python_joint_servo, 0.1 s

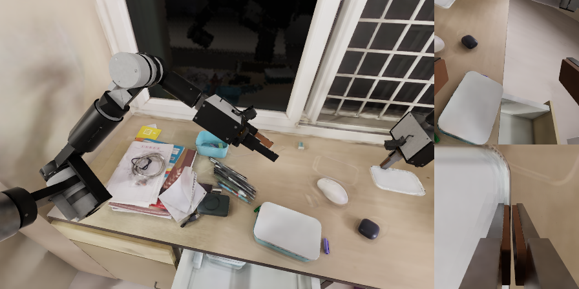R joints 154 -51 -103 -78 54 134 -64, 577 -552 113, 3 13 -99, 97 -25 0, 2. L joints -146 -103 140 -94 -80 75 -3, 449 -111 317, -34 -83 -44, -89 14 43, 73. Torso joints 474. Base. Camera 134 2 629, 72 0 -69, 0 -100 0
right.servo_j([2.694, -0.891, -1.806, -1.365, 0.946, 2.335, -1.121])
right.gripper.move(0.002)
left.servo_j([-2.551, -1.803, 2.451, -1.637, -1.389, 1.306, -0.048])
left.gripper.move(0.073)
torso.move(0.474)
base.move(0.000, 0.000, 0.000)

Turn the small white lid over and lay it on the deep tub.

right.gripper.move(0.000)
left.servo_j([-2.615, -1.803, 2.430, -1.592, -1.478, 1.301, 0.120])
left.gripper.move(0.074)
